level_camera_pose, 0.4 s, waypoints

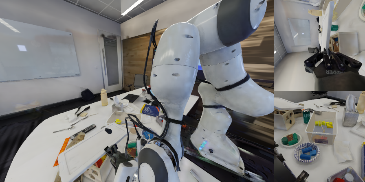R -133 420 270, -75 27 60, 20 96 -19, 12. Camera 649, 1 34 94, 100 -3 0
R467605318425527560520596481012

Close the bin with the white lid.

R470600350461544581516590459000
